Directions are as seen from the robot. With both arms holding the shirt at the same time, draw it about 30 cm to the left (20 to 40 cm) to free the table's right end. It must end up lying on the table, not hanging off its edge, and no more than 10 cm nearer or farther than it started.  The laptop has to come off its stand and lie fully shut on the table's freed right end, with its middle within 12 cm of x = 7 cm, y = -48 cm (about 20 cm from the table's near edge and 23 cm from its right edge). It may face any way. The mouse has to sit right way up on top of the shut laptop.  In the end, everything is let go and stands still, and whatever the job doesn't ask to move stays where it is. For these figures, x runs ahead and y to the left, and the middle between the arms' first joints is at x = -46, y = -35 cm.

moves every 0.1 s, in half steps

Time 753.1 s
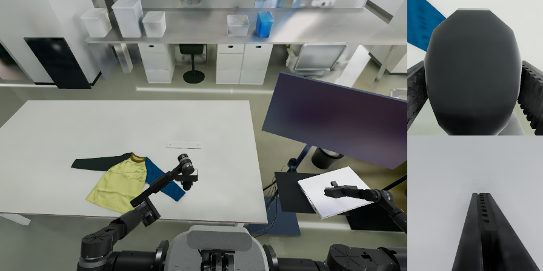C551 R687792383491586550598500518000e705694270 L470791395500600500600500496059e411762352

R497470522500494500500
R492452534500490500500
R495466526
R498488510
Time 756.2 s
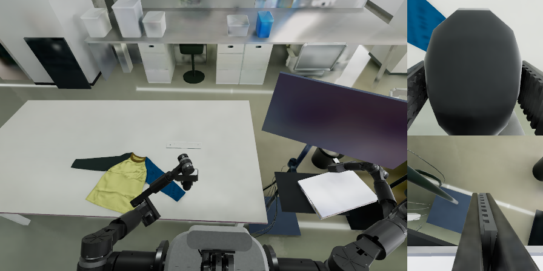C551 R709796424487586549597500525000e693710310 L470791395500600500600500496059e411762352

R500512494
R503508486
R506506490
R504502490
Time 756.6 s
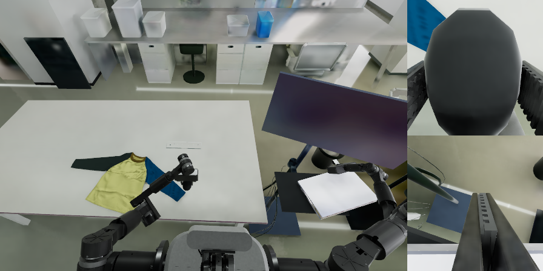C551 R709798423487586549597500525000e693711309 L470791395500600500600500496059e411762352

R499502488
R502502490
R502500490
R500500490
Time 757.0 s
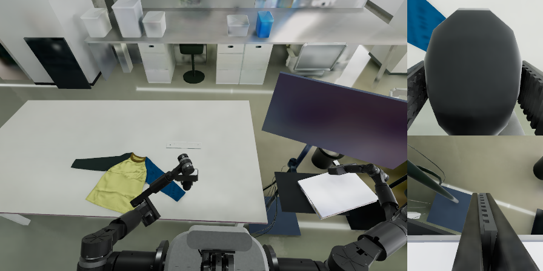C551 R709798422487586549597500525000e694710307 L470791395500600500600500496059e411762352

R502500492
R500500492
R500500490
R500500490
